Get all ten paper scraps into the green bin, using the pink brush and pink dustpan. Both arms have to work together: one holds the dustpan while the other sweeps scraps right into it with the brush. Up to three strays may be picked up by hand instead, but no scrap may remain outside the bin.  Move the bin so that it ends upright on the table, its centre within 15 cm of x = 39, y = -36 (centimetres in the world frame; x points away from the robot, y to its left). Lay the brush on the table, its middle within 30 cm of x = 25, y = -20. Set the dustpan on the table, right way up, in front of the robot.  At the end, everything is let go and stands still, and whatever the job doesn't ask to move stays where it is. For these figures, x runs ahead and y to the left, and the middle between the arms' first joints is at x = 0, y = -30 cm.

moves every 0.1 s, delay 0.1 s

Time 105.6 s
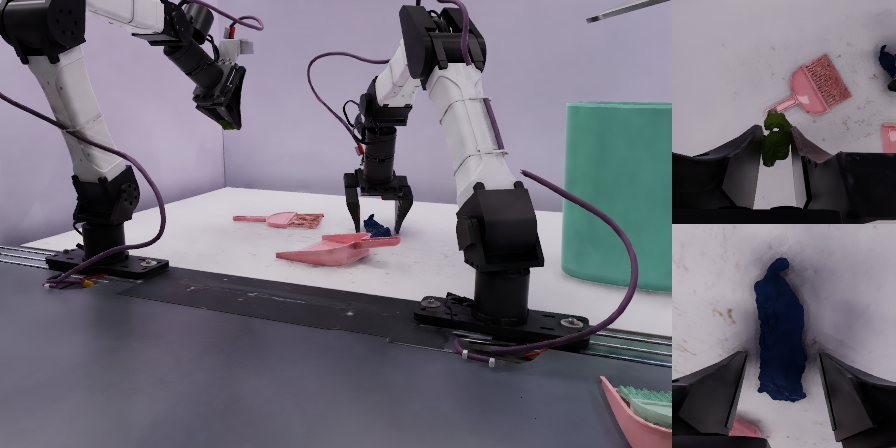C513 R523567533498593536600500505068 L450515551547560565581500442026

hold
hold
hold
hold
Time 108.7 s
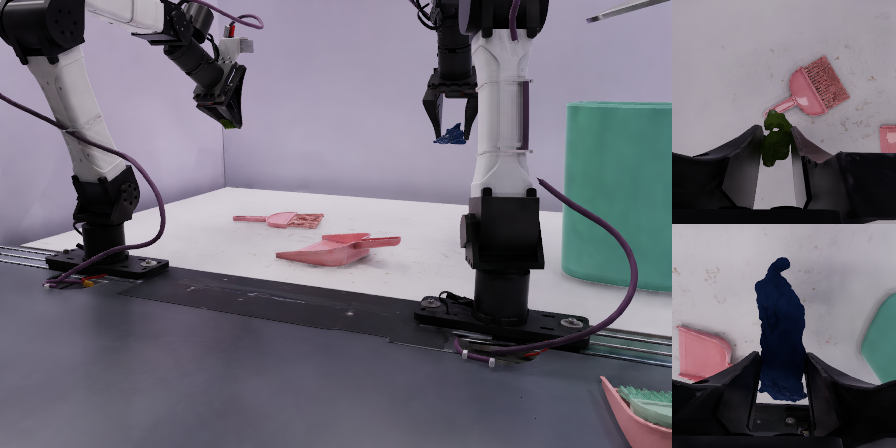C513 R557516509514592537594499466039 L451515551548559565581499442026

R555446455500518498490
R556453455500517498490
R558460456500516498490
R561471456500515498490
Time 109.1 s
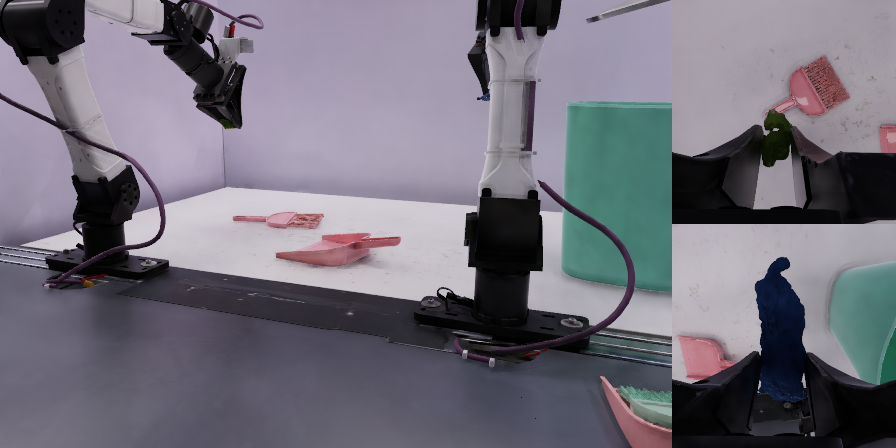C513 R575498499523589538585500447039 L451515551548559565581499442026

R562478458501513498490
R562490459501511499490
R560496460501510500490
R560499462503509500490
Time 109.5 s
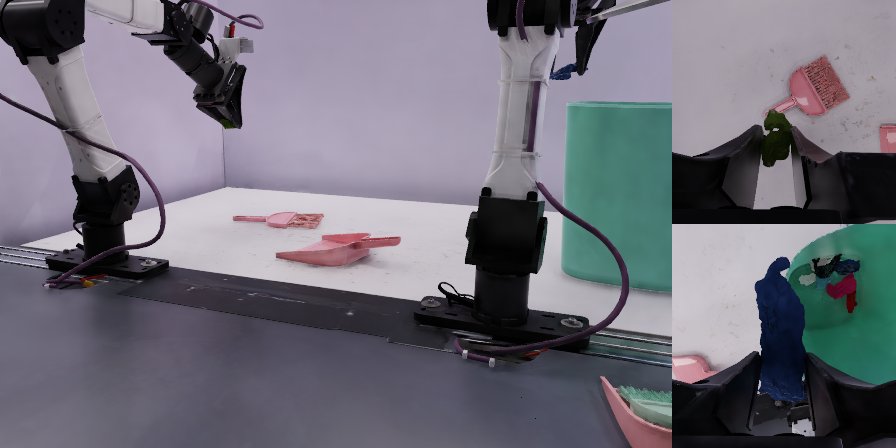C513 R594491487532588534574499433039 L451515551548559565581499442026

R560501464503509499490
R550515474502506500490
R541528485501504501490
R525541498499500504490
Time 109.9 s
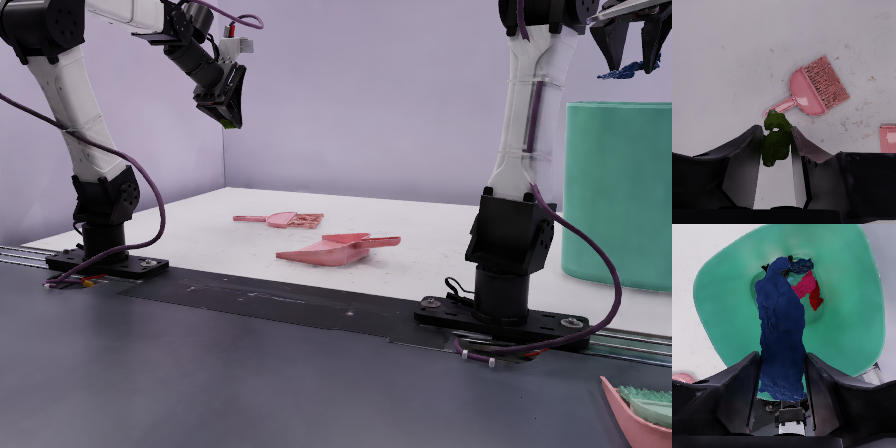C513 R614492471537589528561499421039 L451515551548559565581499442026

R515543507500497504490
R511542511500495503490
R510541511500494503490
R509537510501494502490
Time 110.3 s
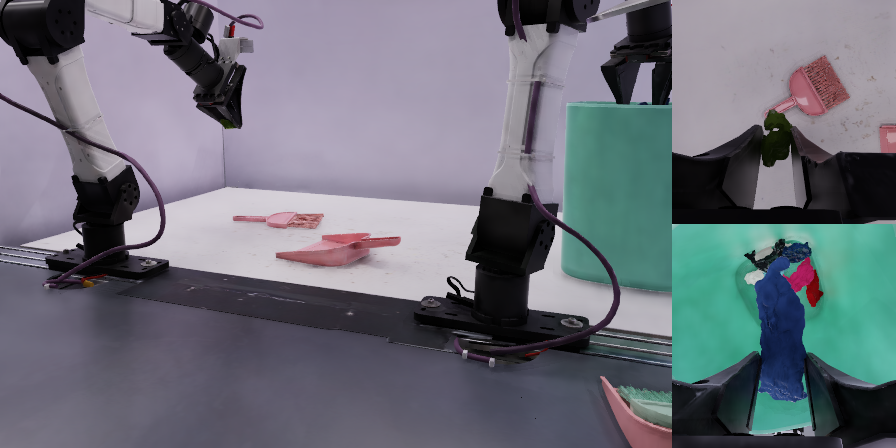C513 R616506470530593522561499421039 L451515551548559565581499442026

R508536509501495502490
R506529507501496502490
R505521506501497502490
R506511506
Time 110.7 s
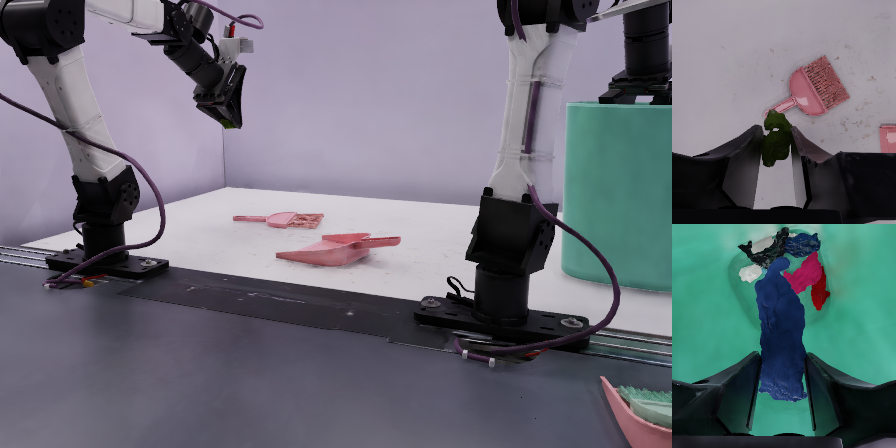C513 R616517470525595519563499423039 L451515551548559565581499442026

R505507506
R504507505
R504507504
R504507504
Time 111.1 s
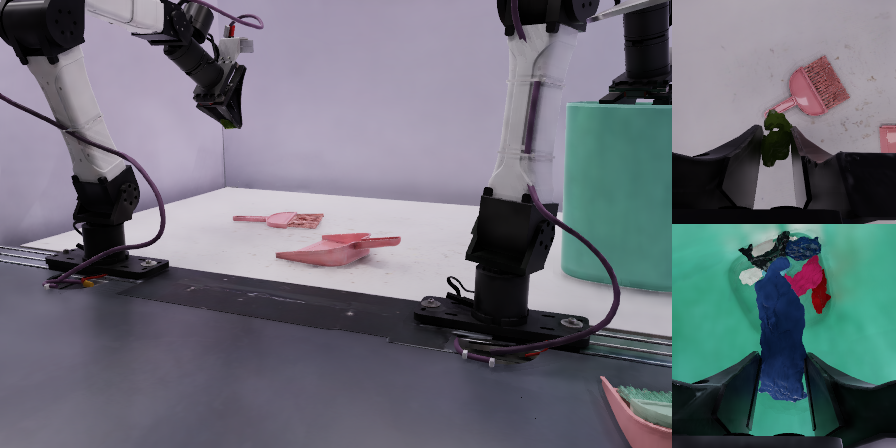C513 R617518471525595520564499423039 L451515551548559565581499442026

R503507504
R503506503
R503505502
R502503501
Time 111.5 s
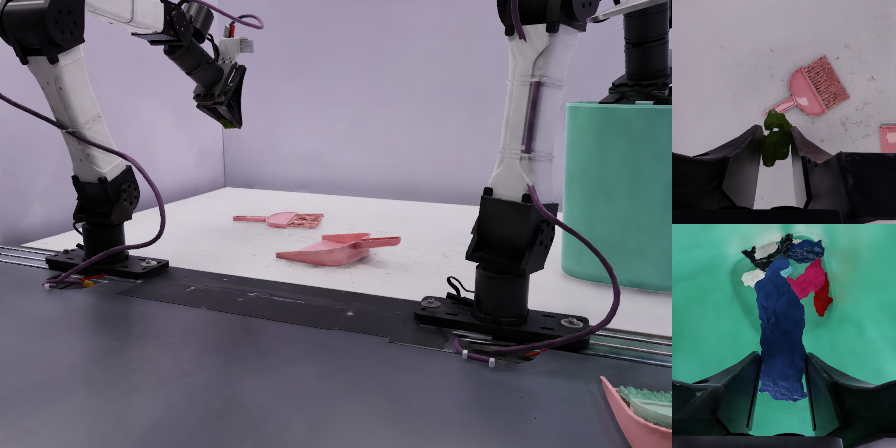C513 R617519472525594522565500424039 L451515551548559565581499442026

R501503500
R500503500
R500503500
R500502500
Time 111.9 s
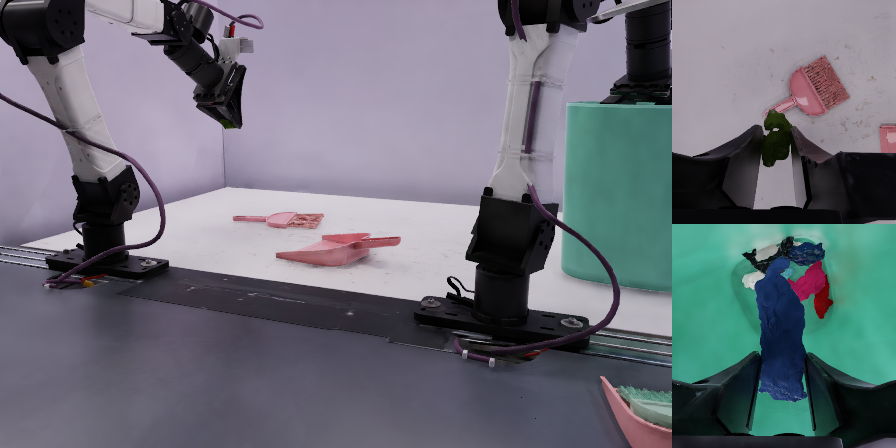C513 R617520472524594522565501424039 L451515551548559565581499442026

hold
hold
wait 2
R500500499500500499525
R500500499500500500525
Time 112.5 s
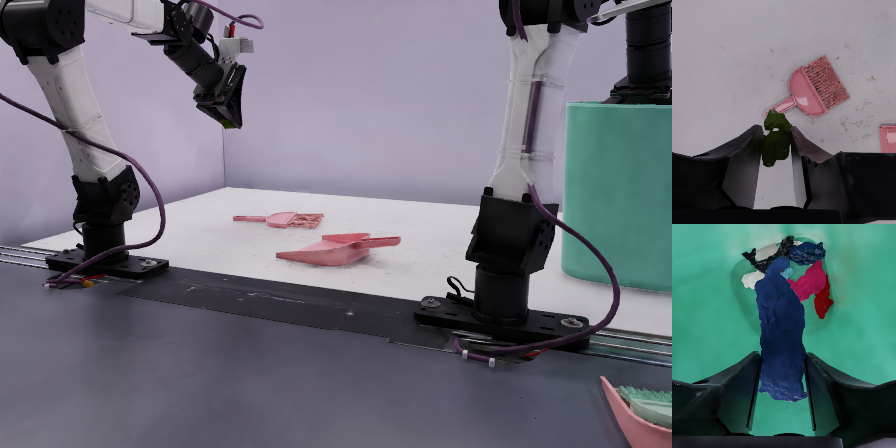C513 R617520472524595522565501424039 L451515551548559565581499442026

R500500499500500500524
hold
R500497500
R499497499
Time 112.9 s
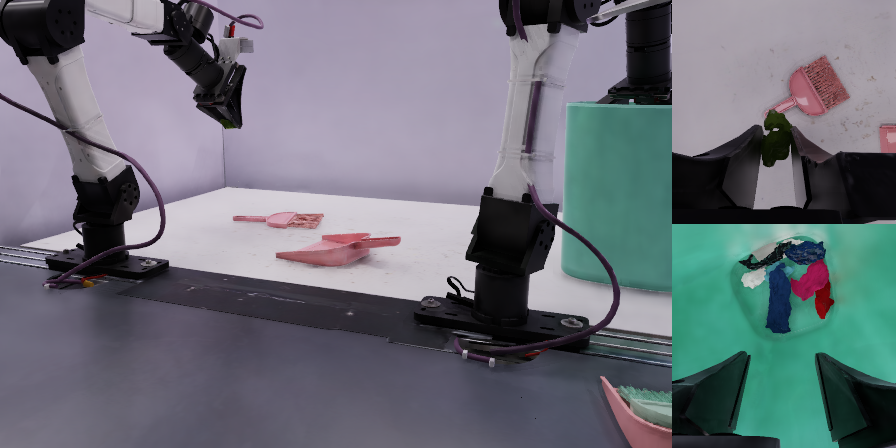C513 R617521472524595521565501424063 L451515551548559565581499442026

R496489500501500499500
R492482500501499498500
R486467501502498497500
R480454502503498495500
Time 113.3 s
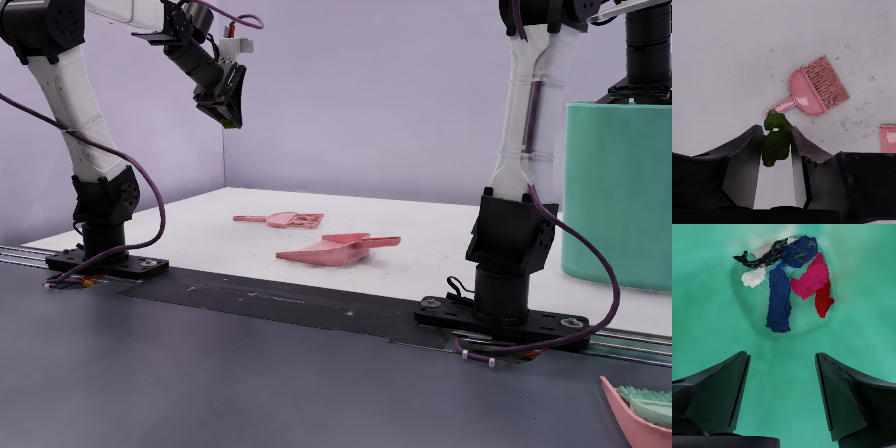C513 R617520472524595521565501424063 L451515551548559565581499442026

R475442505505497494500
R470438506505496493500
R471435505506496492500
R474436503506496491500
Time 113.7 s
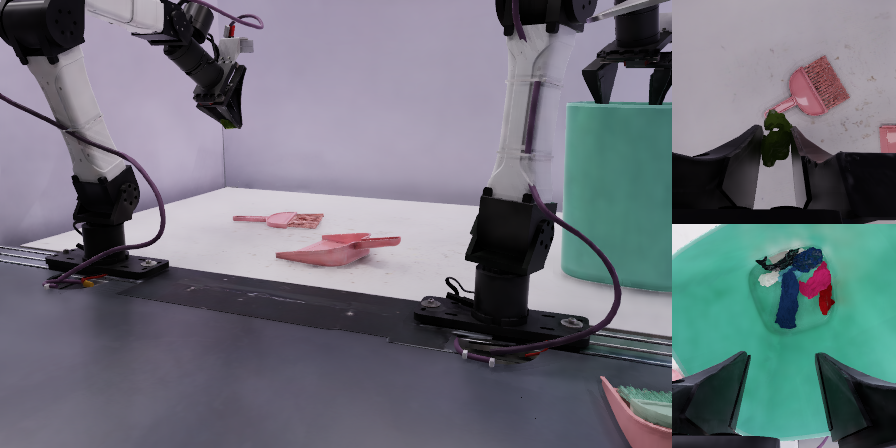C513 R613505475528592529569501427063 L451515551548559565581499442026

R472444511509492487500
R469454520511487484500
R471485518509485486500
R477503514508486487500
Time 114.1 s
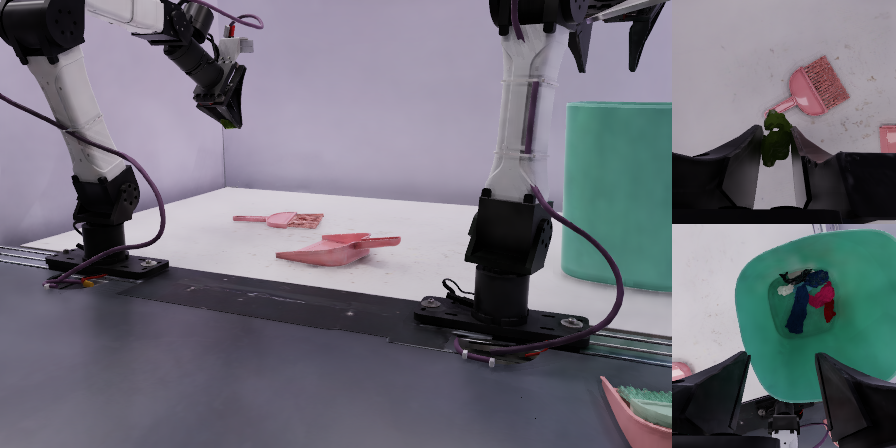C513 R604489480534585541576500435063 L451515551548559565581499442026

R485517506506488489500
R489518509507488489500
R489513512506489491500
R486508513506489492500
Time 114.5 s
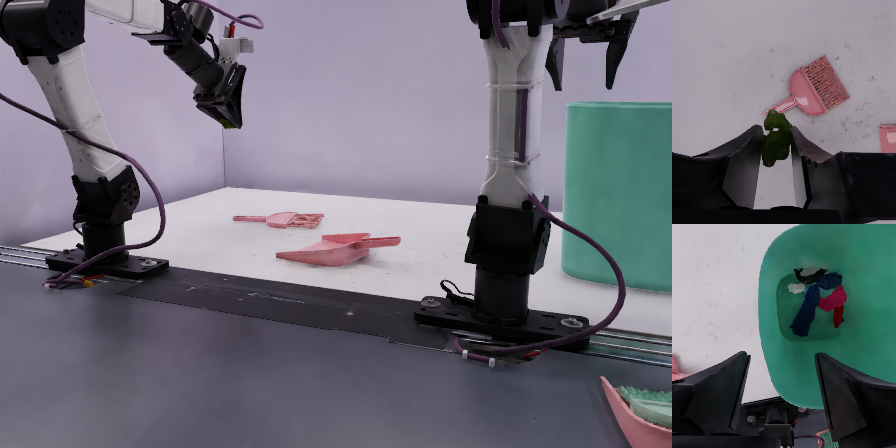C513 R597497479534582546583497445063 L451515551548559565581499442026

R490498513506492494500
R495495510505495495500
R499492508505498496500
R499493507504498497500
